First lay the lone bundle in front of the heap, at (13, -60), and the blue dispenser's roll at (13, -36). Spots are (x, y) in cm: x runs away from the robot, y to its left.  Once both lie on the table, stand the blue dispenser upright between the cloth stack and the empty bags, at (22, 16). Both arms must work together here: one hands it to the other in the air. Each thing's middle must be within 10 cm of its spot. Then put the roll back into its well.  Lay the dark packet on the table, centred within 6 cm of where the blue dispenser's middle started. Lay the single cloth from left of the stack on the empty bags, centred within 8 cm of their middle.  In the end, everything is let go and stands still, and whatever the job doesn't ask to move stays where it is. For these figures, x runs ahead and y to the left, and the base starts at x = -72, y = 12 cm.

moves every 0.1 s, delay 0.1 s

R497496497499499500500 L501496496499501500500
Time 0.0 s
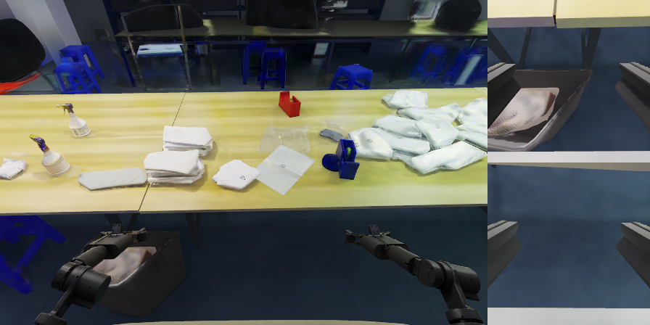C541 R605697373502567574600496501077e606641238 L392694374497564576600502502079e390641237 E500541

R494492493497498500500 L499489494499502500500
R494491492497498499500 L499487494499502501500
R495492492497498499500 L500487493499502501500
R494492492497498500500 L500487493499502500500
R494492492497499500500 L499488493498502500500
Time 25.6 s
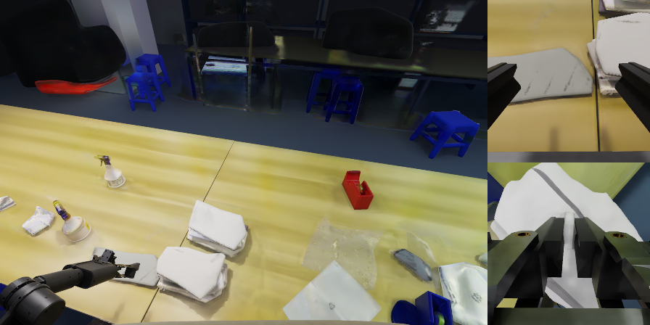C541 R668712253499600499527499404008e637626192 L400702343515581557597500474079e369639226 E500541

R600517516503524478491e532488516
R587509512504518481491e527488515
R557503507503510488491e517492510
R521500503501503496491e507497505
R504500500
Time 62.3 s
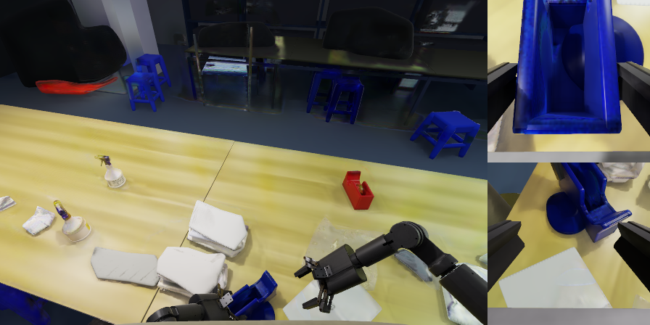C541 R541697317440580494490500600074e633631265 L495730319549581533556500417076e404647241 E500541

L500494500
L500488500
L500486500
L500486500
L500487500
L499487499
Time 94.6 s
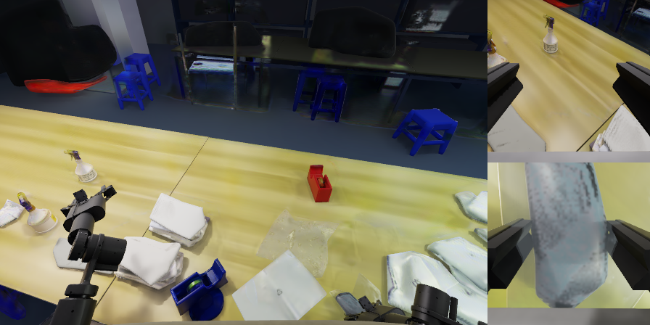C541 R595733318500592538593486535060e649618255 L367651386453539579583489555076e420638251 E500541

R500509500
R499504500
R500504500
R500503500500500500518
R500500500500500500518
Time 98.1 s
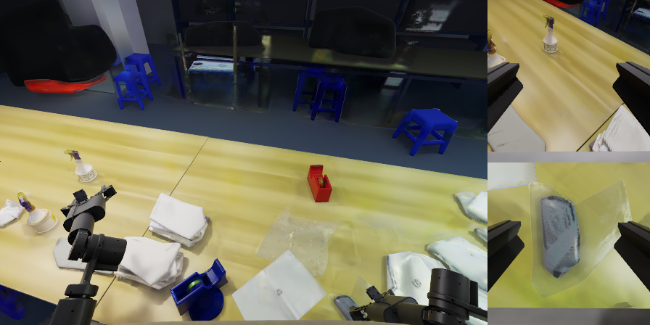C541 R594712318499592538592486535075e657608259 L367651386453539579583489555076e420638251 E500541

B504506481
B505507480
B505507479
B505507479
B505507479
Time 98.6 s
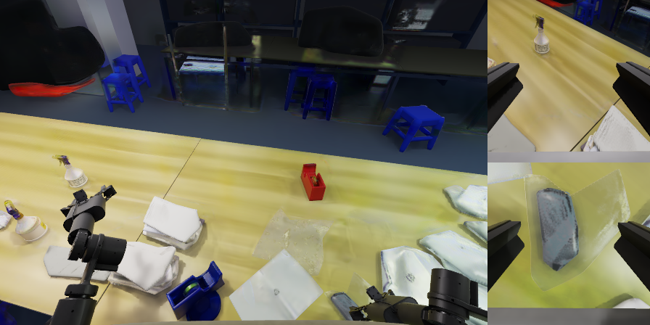C541 R595712318499592538593486535075e657608259 L368651386453539579583489555076e420638251 E500541

B504507479
B504507479
B504507479
B505507479
B505507479
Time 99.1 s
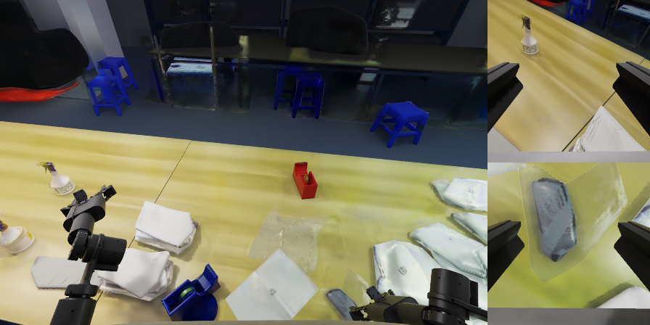C541 R593710315500592538593486534075e654607256 L366650385454539579583489554076e417636250 E500541

B505507479
B504507480
B504507480
B504507480
B505507479
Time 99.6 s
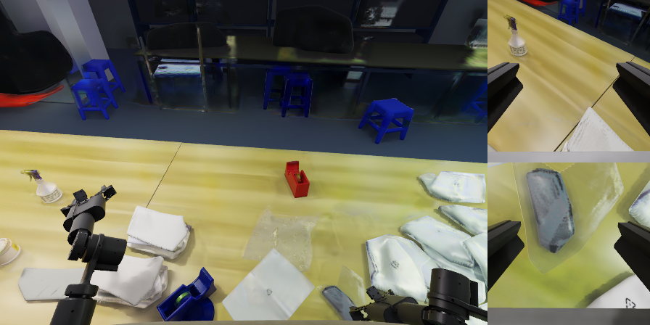C541 R592710316499592538593486535075e654607257 L366650385453539579583489555076e417636250 E500541

B505507479
B505507479
B504507479
B504507479
B504507479
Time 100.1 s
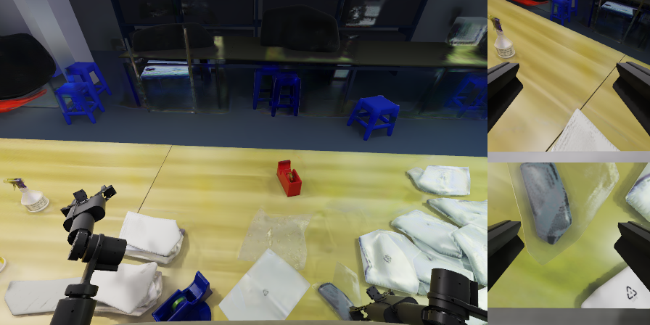C541 R593710320499592538593486535075e655606261 L366649388453539579583489555076e418636254 E500541

B505507479
B505507479
B505507479
B504507479
B504507479
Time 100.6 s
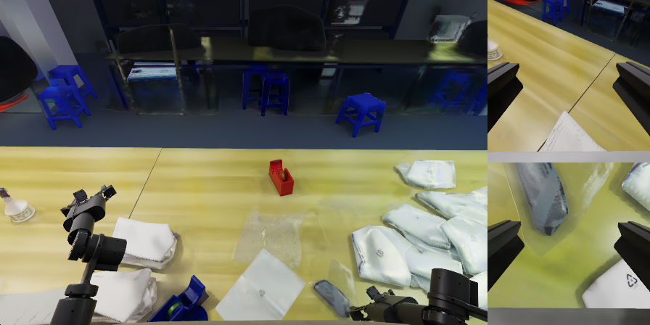C541 R595711316499592538593486534075e657607256 L369650385453539579583489555076e420637250 E500541

B504507479
B503505485
B502503491
hold
hold
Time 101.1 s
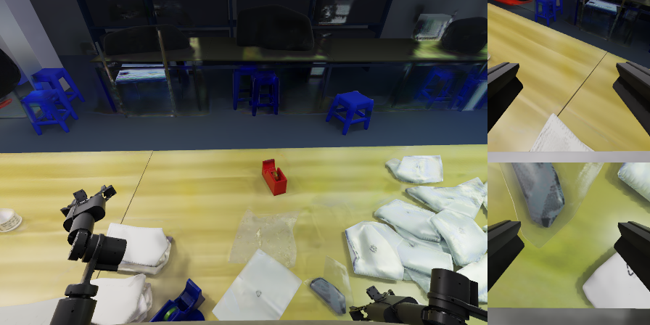C541 R594712316499592538592486536075e656608257 L366651383452539579582489555076e419638249 E500541

hold
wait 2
L494513496498498498500e496500501
L476547486492493492500e485502503
L450585468486485486500e471503505
L428608444483476481500e460503506
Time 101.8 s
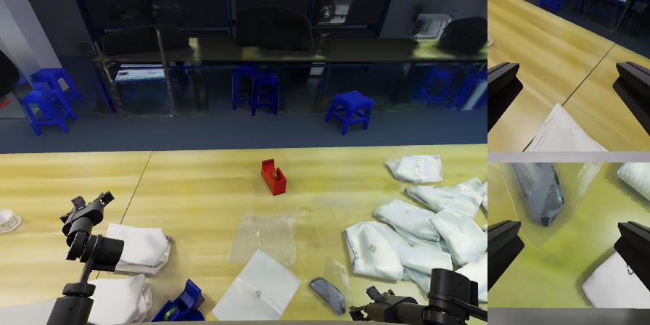C541 R594712316499592538592486536075e656608257 L359665379450549571576486563076e414638250 E500541

L412613417481467479500e453500506
L408602394481461480500e450497507
L418580384484458482500e452494506
L436556390488459485500e458493505
L457534412491466489500e467492504
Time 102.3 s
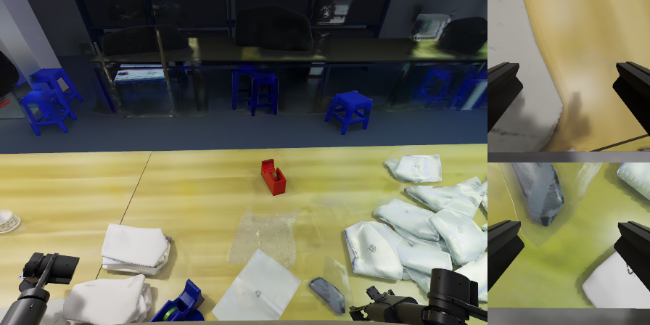C541 R594712316499592538592486536075e656608257 L316718327447584512512494599076e391638252 E500541

L478516448495480494500e481495503
L492504481499493498500e494498500
L499501497
hold
hold
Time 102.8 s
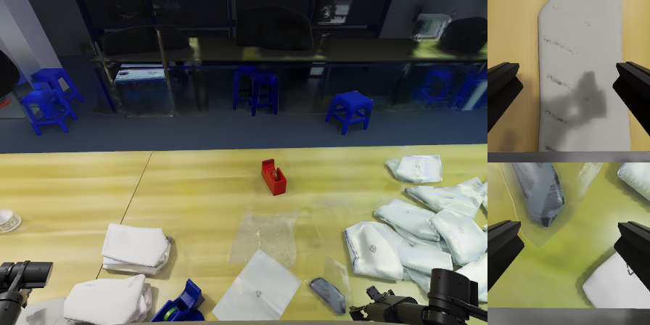C541 R594712316499592538592486536075e656608257 L307725307454588494486500599076e383636254 E500541

hold
L499505502
L497510504
L497512504
L496512506
L497508504
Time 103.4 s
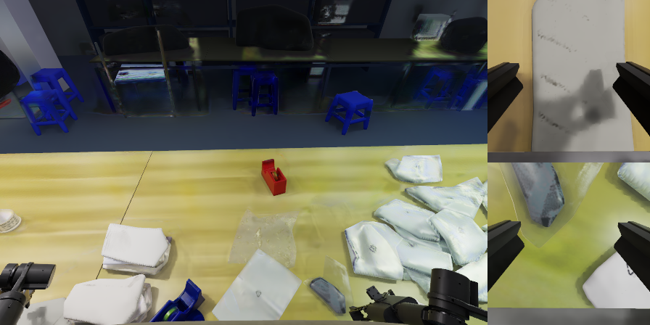C541 R594712316499592538592486536075e656608257 L306730309454589494486500599076e381634256 E500541

L498507504
L497510505500501500500
L496511505
L496511505
L498507504
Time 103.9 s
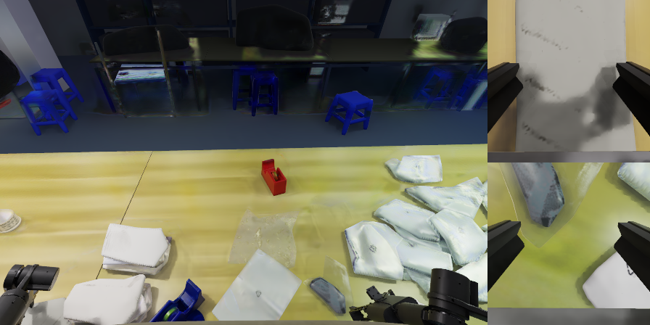C541 R594712316499592538592486536075e656608257 L305736311454589494487500599076e379632260 E500541

L499509501
L499512501
L500511501
L500506501
L500504500
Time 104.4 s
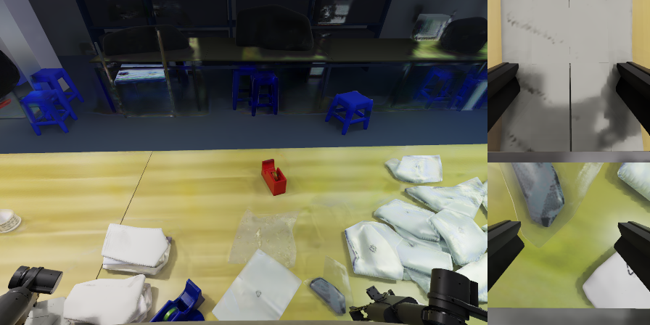C541 R594712316499592538592486536075e656608257 L304740312453588494487500599077e377631264 E500541

L500500500500500500485
L501495500500500500485
L501494500500500500473
L501496499499500500485
L501497499500500500477
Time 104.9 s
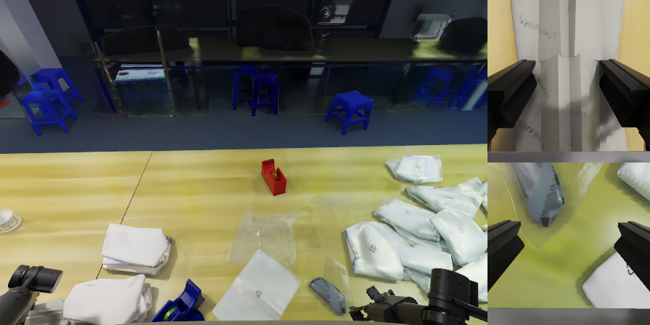C541 R594712316499592538592486536075e656608257 L303738313453588495487499599046e377631263 E500541

L501498499500500500486
L500498499500500500476
L501498499500500500486
L501499499500500500475
L501500499500500500482
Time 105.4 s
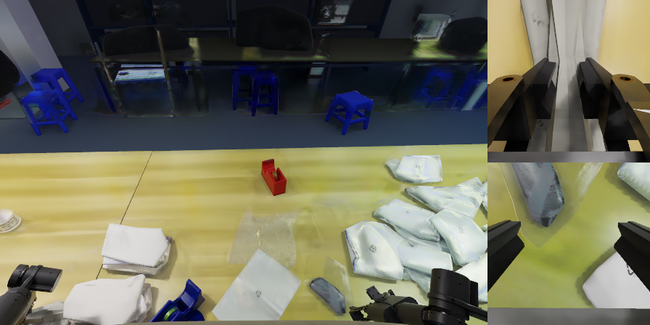C541 R594712316499592538592486536075e656608257 L304737313453588495487499599016e378632262 E500541

L500497499499500499485
L498495498499500499485
L496491497500500500485
L496489495
L496488495
